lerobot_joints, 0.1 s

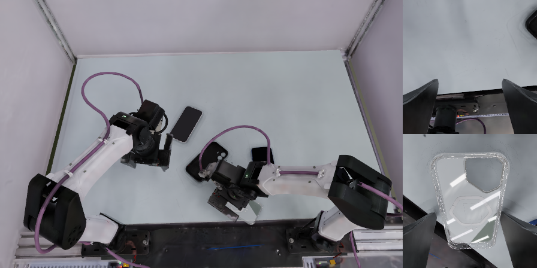R joints 63 91 47 -32 1 8, 118 -65 17, 13 21 -97, 83 -56 -1, 88. L joints -27 81 61 -60 -4 -18, 212 204 114, 20 -2 -98, -13 -99 -1, 88. Camera -158 31 972, 48 1 -87, -1 -100 -2
{"right_j1.pos": 63.0, "right_j2.pos": 91.2, "right_j3.pos": 47.1, "right_j4.pos": -31.6, "right_j5.pos": 1.3, "right_j6.pos": 7.7, "right_grip.pos": 100, "left_j1.pos": -26.8, "left_j2.pos": 80.5, "left_j3.pos": 60.6, "left_j4.pos": -60.0, "left_j5.pos": -4.4, "left_j6.pos": -18.2, "left_grip.pos": 100}

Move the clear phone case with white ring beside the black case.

{"right_j1.pos": 63.0, "right_j2.pos": 91.2, "right_j3.pos": 47.1, "right_j4.pos": -31.6, "right_j5.pos": 1.4, "right_j6.pos": 7.7, "right_grip.pos": 100, "left_j1.pos": -26.8, "left_j2.pos": 80.5, "left_j3.pos": 60.6, "left_j4.pos": -60.0, "left_j5.pos": -4.4, "left_j6.pos": -18.2, "left_grip.pos": 100}
